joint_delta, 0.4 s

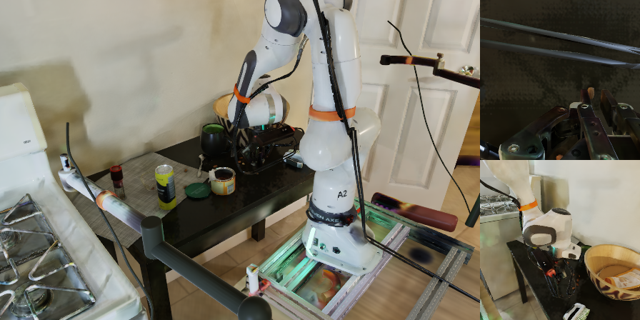R joints -4 13 -16 -151 13 164 -17, 391 -157 35, 0 0 -100, 25 97 0, 18. Camera -426 849 859, 57 -63 -52, -74 -67 0

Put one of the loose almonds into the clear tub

R476534530511530527476499
